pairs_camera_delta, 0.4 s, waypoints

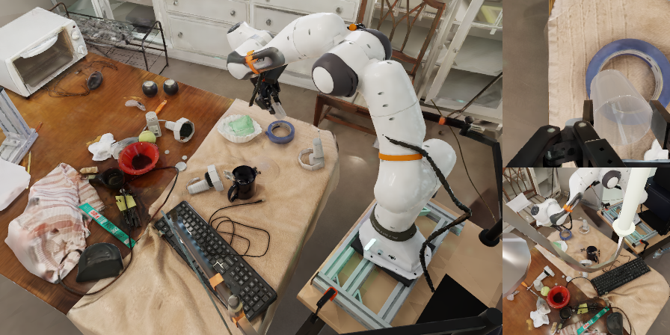R 92 -229 1486, 43 68 60, -45 73 -50, 50. Camera 1139, 0 -62 -79

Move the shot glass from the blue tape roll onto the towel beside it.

position x=+51 y=+61 z=-36 rotation rx=+3.1 ry=-12.2 rz=+8.6 grip=-41
